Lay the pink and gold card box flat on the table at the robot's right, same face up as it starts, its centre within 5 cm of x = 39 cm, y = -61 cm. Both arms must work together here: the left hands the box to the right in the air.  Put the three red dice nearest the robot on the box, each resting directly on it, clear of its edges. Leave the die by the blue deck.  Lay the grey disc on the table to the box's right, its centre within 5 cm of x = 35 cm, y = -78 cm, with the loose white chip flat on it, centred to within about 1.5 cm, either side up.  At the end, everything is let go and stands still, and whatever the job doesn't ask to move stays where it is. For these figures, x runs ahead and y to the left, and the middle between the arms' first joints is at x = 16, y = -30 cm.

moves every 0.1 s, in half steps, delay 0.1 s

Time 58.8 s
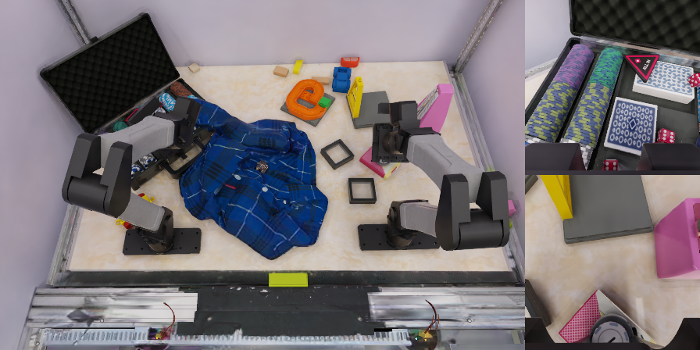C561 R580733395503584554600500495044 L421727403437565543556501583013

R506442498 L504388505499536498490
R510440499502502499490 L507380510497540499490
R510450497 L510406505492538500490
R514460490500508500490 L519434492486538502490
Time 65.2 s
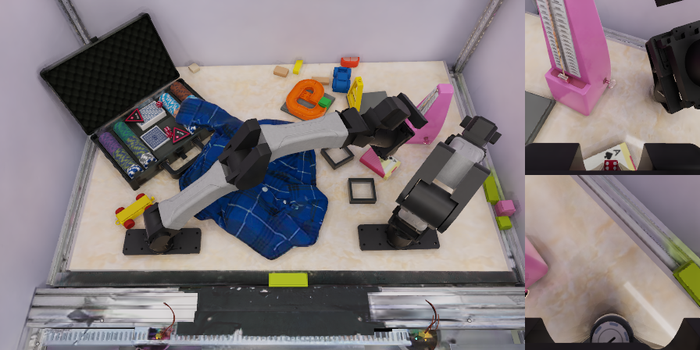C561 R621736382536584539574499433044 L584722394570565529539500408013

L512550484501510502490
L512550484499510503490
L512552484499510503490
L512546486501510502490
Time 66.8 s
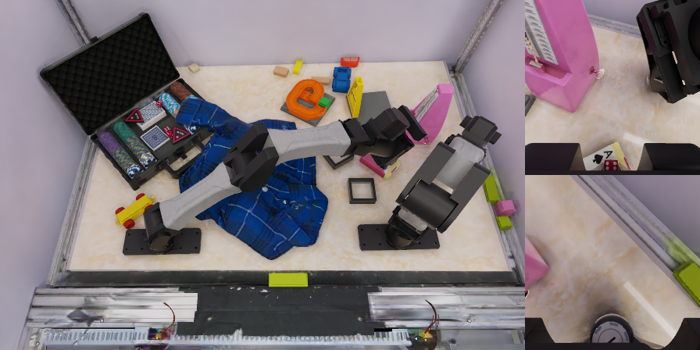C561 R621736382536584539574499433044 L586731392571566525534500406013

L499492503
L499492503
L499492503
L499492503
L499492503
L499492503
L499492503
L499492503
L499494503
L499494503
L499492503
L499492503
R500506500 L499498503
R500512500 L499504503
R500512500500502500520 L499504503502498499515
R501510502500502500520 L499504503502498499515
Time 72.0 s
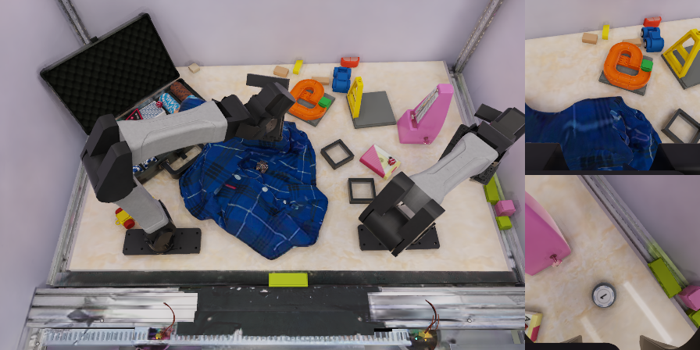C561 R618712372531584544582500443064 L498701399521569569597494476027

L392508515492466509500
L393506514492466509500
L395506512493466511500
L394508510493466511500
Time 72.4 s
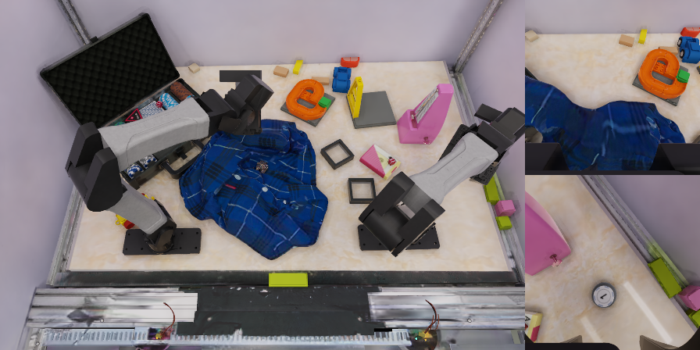C561 R618712372531584544582500443064 L484700404509570571600493493027

L394510508492466509500
L390512509492466509500
L390514509492464509500
L394514508490464509500
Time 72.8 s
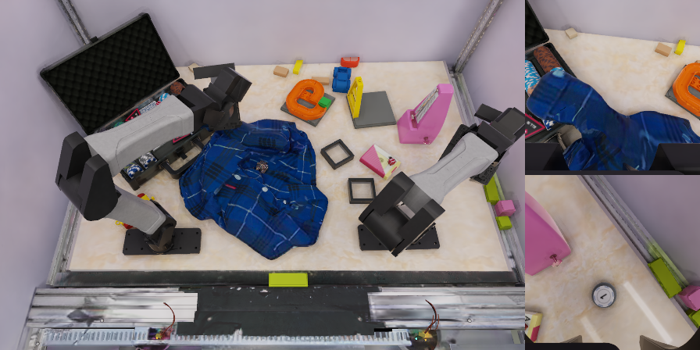C561 R618712372531584544582500443064 L469699407497571570599494511027

L406516506490468509500
L406520506490466507500
L403522505490466507500
L411522503492468507500
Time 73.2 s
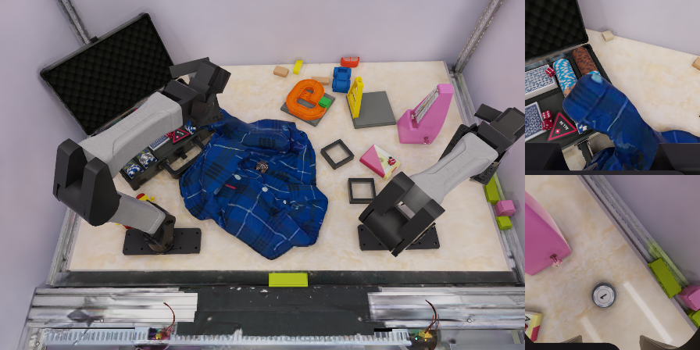C561 R618712372531584544582500443064 L456701411483572567596495529027

L411522503491466505500
L417522503491468505500
L420520506493468504500
L444518501493478504500
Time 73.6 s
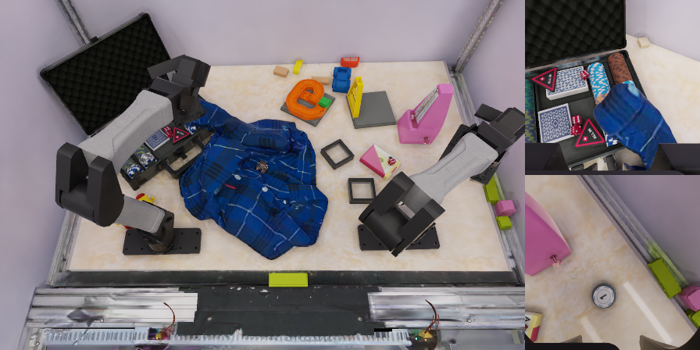C561 R618712372531584544582500443064 L443702413472573562589496545027

L454520500491482505500
L458522500491484505500
L456522501491482505500
L461524502491484505500
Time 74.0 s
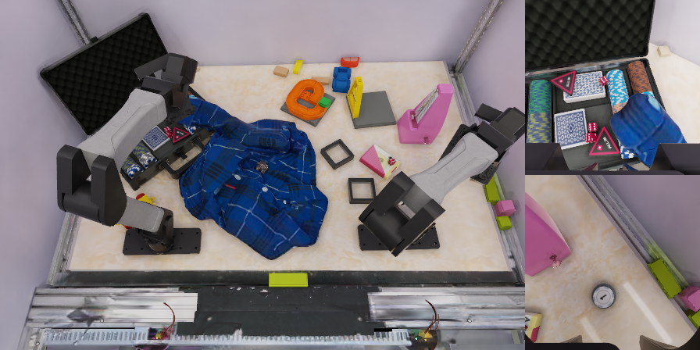C561 R618712372531584544582500443064 L436703414467573559585497552027

L469524501490486503500
L471522503492488502500
L473522502492488502500
L476520503492488502500
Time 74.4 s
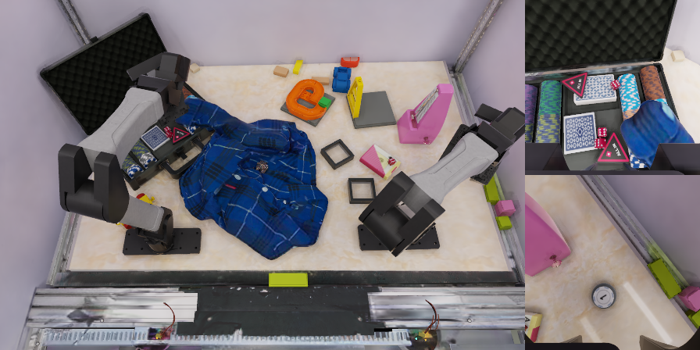C561 R618712372531584544582500443064 L432704414463574556582497557027

L478520505492490502500
L480520504492492502500
L487514504495494504500
L490512503497496503500
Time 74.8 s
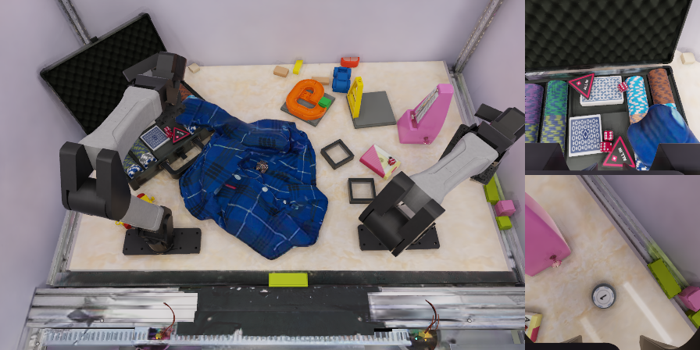C561 R618712372531584544582500443064 L430705415461575554580498560027

L495512504497496503500
L495512504497496503500
L495512504497496503500
L495512504497496503500
L495512504
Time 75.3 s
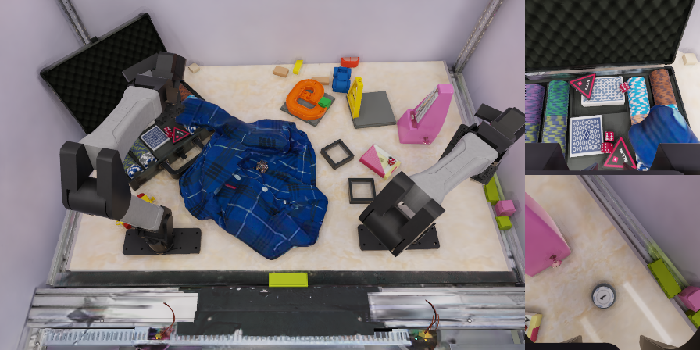C561 R618712372531584544582500443064 L430706415460575553580499560027

L497506503
L496502501
hold
hold
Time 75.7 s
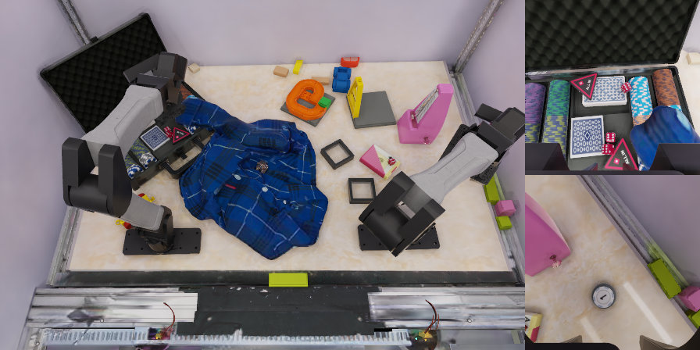C561 R618712372531584544582500443064 L429706415459575553579500561027

L492524509497500499510
L484546517497498499510
L480564525497500499505
L484568528
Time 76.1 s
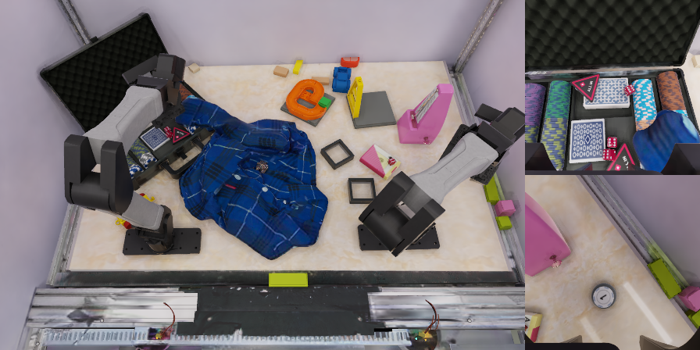C561 R618712372531584544582500443064 L426712416457575550577501564036

L496542526501506497500
L504530526505508496500
L508526525505508496500
L507524517503508497500
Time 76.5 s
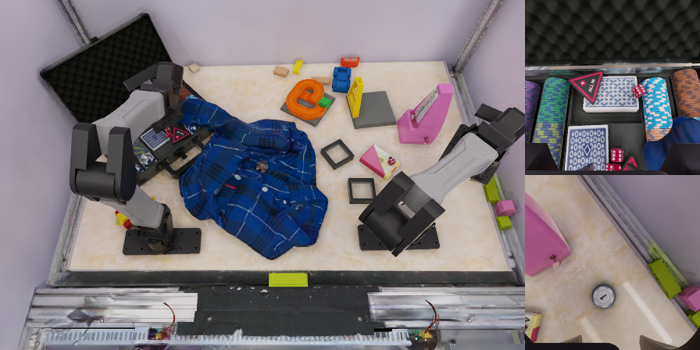C561 R618712372531584544582500443064 L424719419456574550576501565036

L505528511499508496500
L505524509499508496500
L505518509499508496500
L506520506499510496500
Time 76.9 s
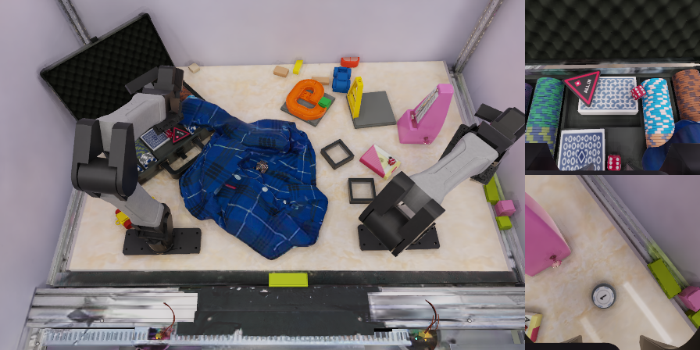C561 R618712372531584544582500443064 L424722420456574551576501565036

L506520506497510497500
L508518504497510497500
L508518504497508497500
L507518502497508497500
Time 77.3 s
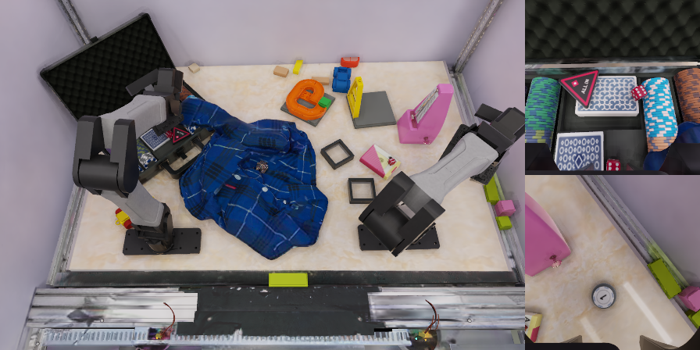C561 R618712372531584544582500443064 L423725421456574551576500565036

L507520502497508497500
L505520503497508497500
L507516502497508497500
L509510501497508497500
